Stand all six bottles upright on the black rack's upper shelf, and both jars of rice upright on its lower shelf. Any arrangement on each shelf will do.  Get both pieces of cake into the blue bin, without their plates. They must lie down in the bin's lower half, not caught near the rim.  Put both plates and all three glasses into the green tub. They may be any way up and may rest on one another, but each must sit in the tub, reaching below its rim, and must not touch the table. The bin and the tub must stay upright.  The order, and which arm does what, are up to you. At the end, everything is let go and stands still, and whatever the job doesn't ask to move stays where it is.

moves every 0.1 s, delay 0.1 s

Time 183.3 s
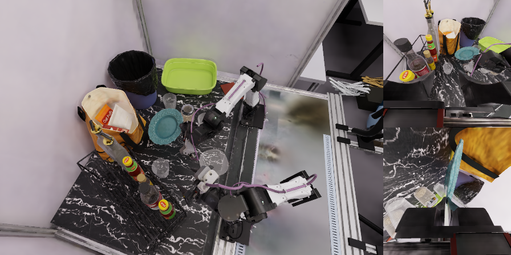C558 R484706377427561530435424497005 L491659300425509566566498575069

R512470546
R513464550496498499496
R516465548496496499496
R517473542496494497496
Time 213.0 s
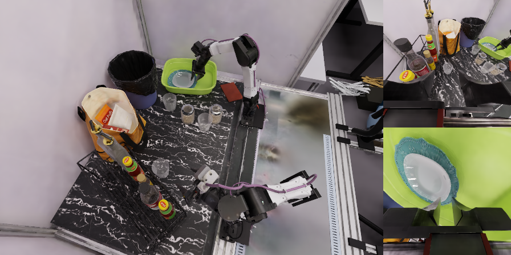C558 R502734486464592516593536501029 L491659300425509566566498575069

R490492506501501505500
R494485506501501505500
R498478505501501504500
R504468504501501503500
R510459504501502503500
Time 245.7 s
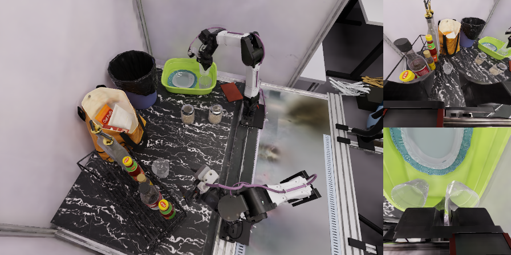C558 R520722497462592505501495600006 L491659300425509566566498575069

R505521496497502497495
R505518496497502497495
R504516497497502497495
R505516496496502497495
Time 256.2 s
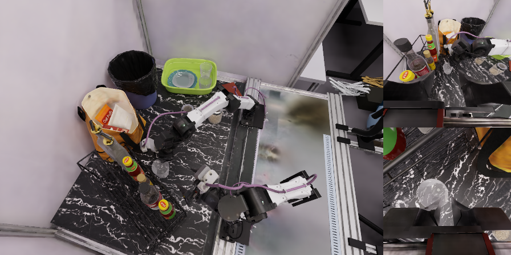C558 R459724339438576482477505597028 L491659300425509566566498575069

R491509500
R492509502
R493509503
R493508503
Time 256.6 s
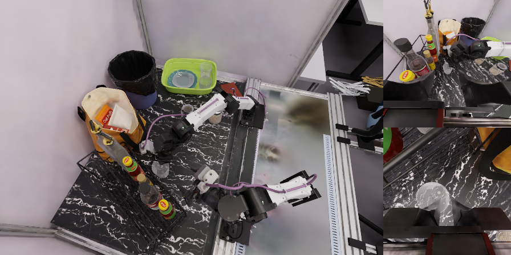C558 R457727338437576481477505597028 L491659300425509566566498575069

R493507502
R494507502
R495504503
R496502503
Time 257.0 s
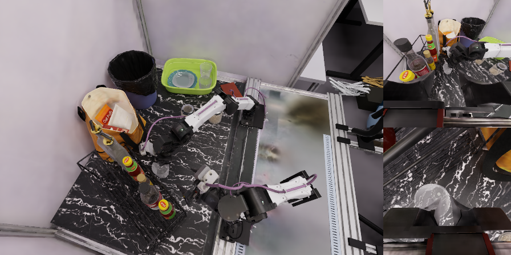C558 R457729337437575481477505597028 L491659300425509566566498575069

R496500504
R497501504
R497501504
R497501504
R498501503
R498501503
R499500503
R499500502
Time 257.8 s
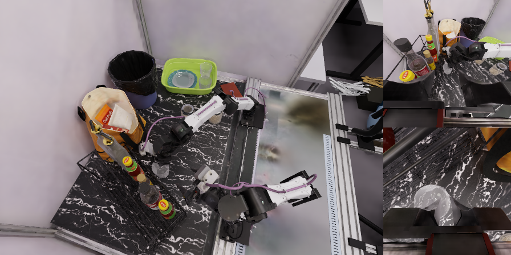C558 R456729338437575481477505597028 L491659300425509566566498575069

hold
hold
hold
hold
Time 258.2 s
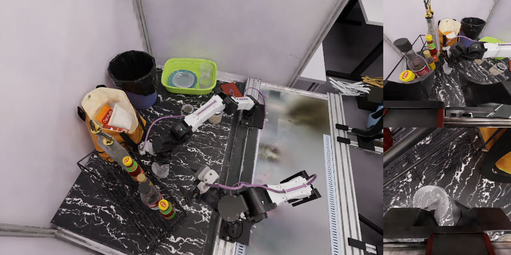C558 R456729338437575481477505597028 L491659300425509566566498575069

R501500500500500500473
R501500500500500500473
R501500500500500500482
R503502502501500499494
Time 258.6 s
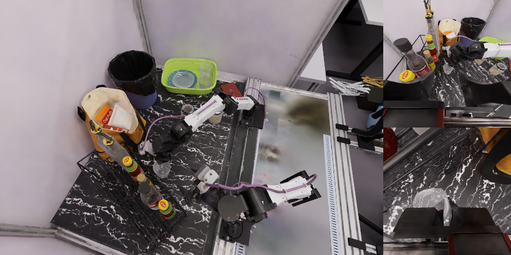C558 R455728337437574479476506597007 L491659300425509566566498575069

R503503503501500499494
R503503503501500499494
R503497503
R503491503
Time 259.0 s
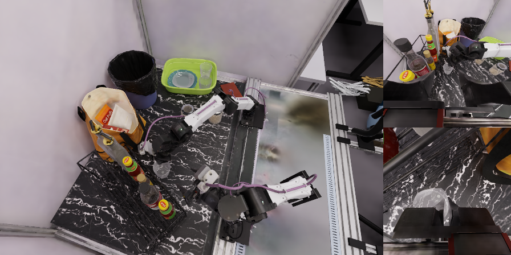C558 R455728337436574479476507597007 L491659300425509566566498575069

R504479504
R504467504
R502459503501501500494
R500459501
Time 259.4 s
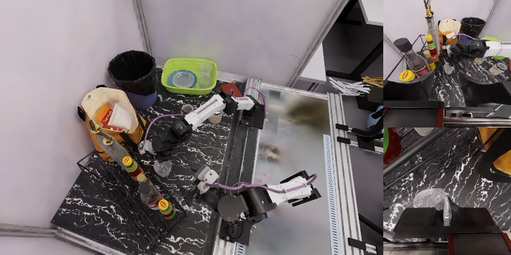C558 R456722338437575480476506597007 L491659300425509566566498575069

R502477503
R504494505503502498494
R504504505503502497494
R502502503
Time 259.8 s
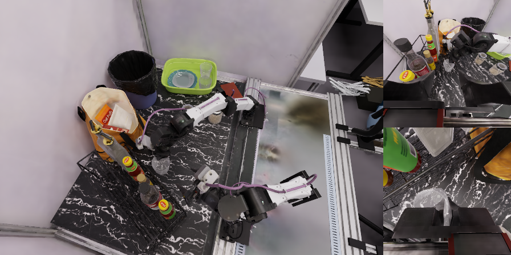C558 R457717338438576481476505597007 L491659300425509566566498575069

R499497501
R498491499
R497490498499501503494
R498494499
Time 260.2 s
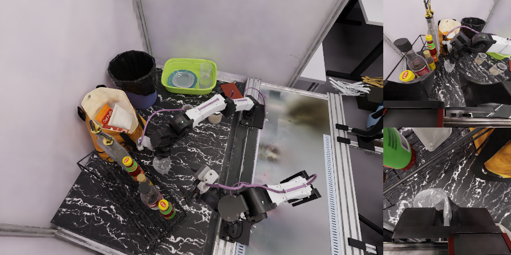C558 R456716339437576481477505597007 L491659300425509566566498575069

hold
hold
hold
hold
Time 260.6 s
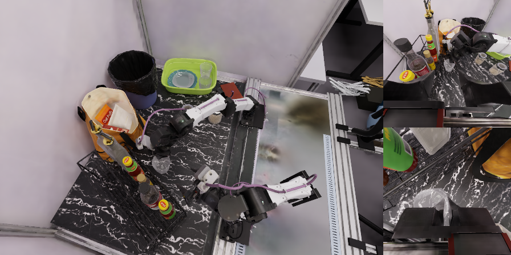C558 R456716339437576482477504597007 L491659300425509566566498575069

R501495507500504500494
R503490516501508501494
R506483529501513500494
R509472538499516501494
R505457539497517504494
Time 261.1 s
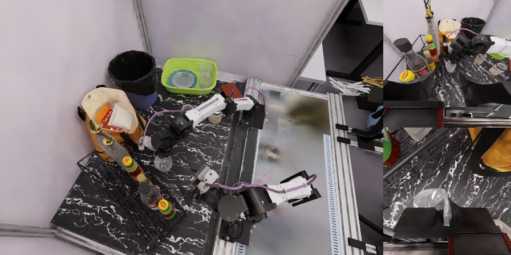C558 R459721344440580490484500599007 L491659300425509566566498575069

R503451544495518506494
R502453545495519507494
R507464548496519504494
R505473535497515503494
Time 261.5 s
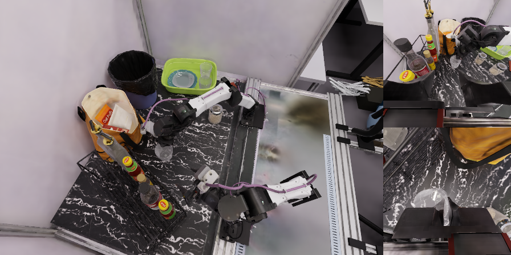C558 R461711357438578499500501600007 L491659300425509566566498575069

R504476534497515503494
R507477537497515503494
R512478544498517501494
R508476538498514502494
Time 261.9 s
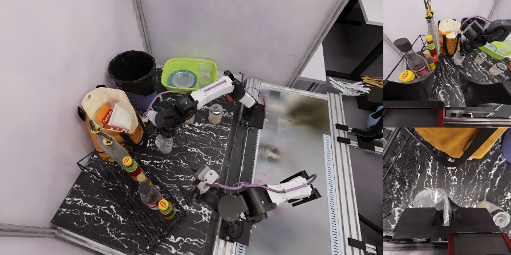C558 R463708369438578508515502599007 L491659300425509566566498575069

R506472539497515504494
R511476541498516503494
R515480547498518501494
R511481538498515501494
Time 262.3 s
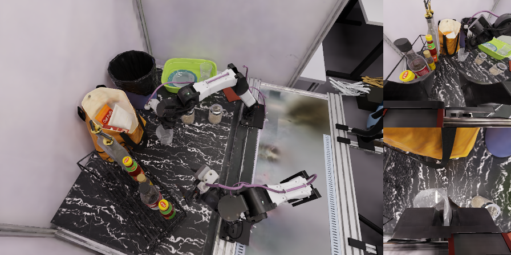C558 R464704378438577514526504596007 L491659300425509566566498575069

R511480540498515502494
R514483542499516501494
R518484548499518500494
R514484539499514501494
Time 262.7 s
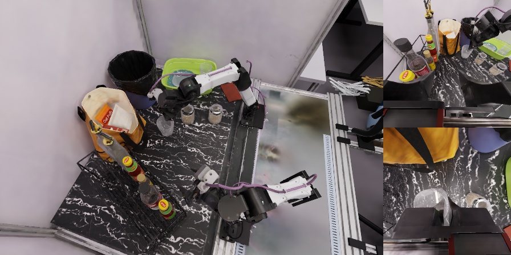C558 R466701389440577521540506592007 L491659300425509566566498575069

R514484541499515501494
R516485541499516501494
R517487546499518500494
R519486552499520500494
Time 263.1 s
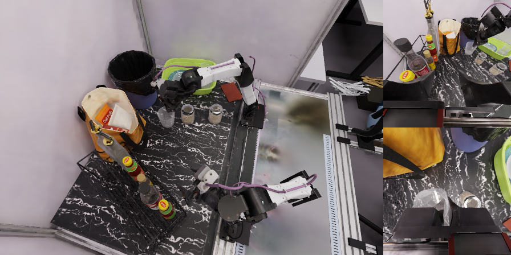C558 R468698400442577528552508585007 L491659300425509566566498575069

R519486555500521500494
R520487552500520500494
R521488550500520500494
R521490550500520500494
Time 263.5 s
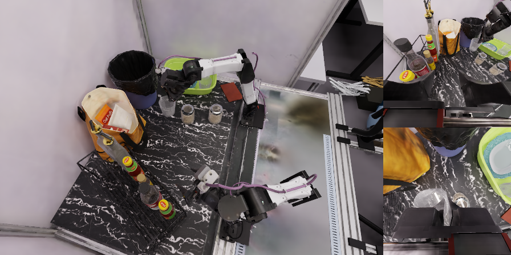C558 R470695415448577537567509574007 L491659300425509566566498575069

R521491548500519500494
R522491550500520500494
R522492549500520499494
R522492547500519499494
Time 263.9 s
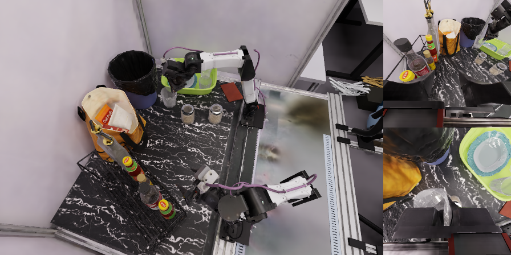C558 R473694429455577545579511560007 L491659300425509566566498575069

R522493548500520499494
R522492548501520500494
R521491546501519500494
R521492546501519500494
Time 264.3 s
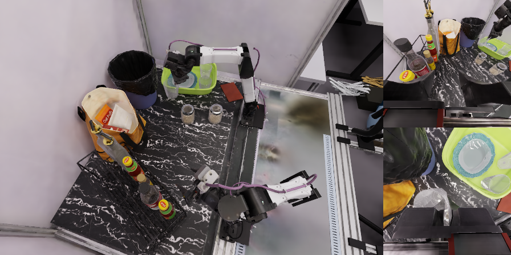C558 R477694444465578552589510544007 L491659300425509566566498575069

R521493546501520500494
R519493545501519501494
R518494546502520500494
R518498546502520500494
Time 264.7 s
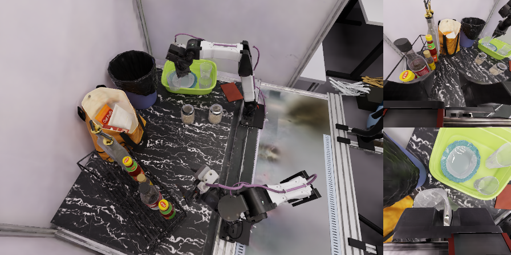C558 R482694457474578557595511528007 L491659300425509566566498575069

R517501545502519499494
R518508545501520497494
R518511545501520496494
R518512543501519496494
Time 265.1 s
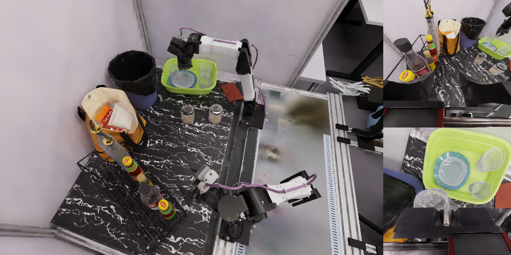C558 R485695471484577561599512510007 L491659300425509566566498575069

R520516541501520496494
R520519539500520496494
R518518534500518497494
R516524530500518497494
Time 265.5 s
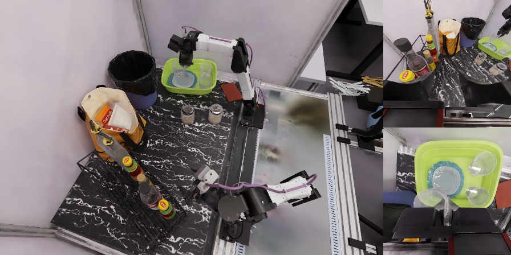C558 R489701483497578562599510491007 L491659300425509566566498575069

R516529526500518497494
R513536518500516497494
R511540512500513497494
R509537507501510497494
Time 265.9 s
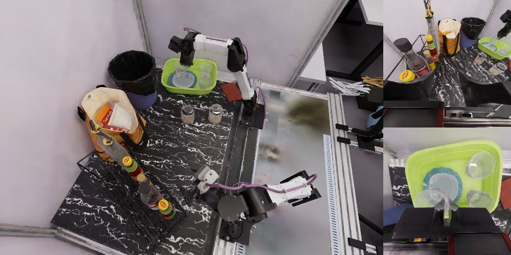C558 R492710489506579561597510477007 L491659300425509566566498575069

R507532504501507497494
R505526505502505498494
R505523505502504498494
R506521504502503497494
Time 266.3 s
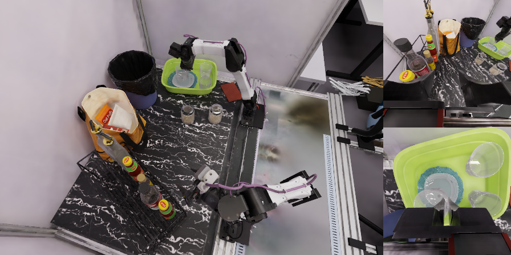C558 R492717489509579560596510474007 L491659300425509566566498575069

R506518504502503497494
R507514504501502496494
R507514503501502496494
R508515503501502496494
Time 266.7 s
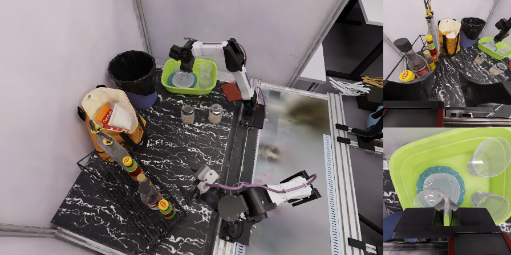C558 R491720489508579561596511473007 L491659300425509566566498575069

R509517502501502495494
R510518502501502495494
R509514502501502495494
R509511502501502495494
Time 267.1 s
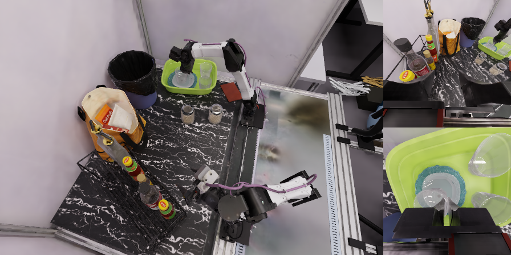C558 R491723489508579561596511473007 L491659300425509566566498575069

R508508502501502496494
R509507502501502496494
R509507502501502496494
R510507502501502495494
